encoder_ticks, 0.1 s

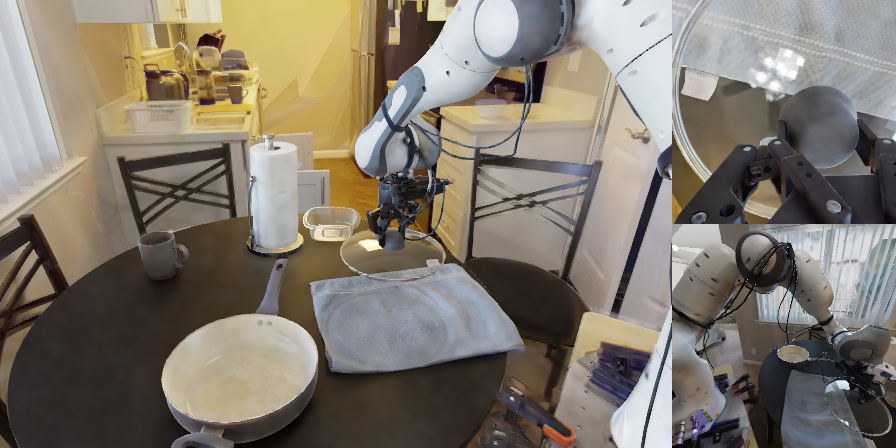R joints -17 43 -13 -99 12 142 -8, 585 -327 101, 0 -3 -100, 45 89 -3, 56. Camera 135 564 600, 52 -75 -42, -82 -57 -1
1857,2539,1898,921,2179,3661,1963,56

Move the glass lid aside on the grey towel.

1805,2599,1912,1030,2193,3602,1937,16
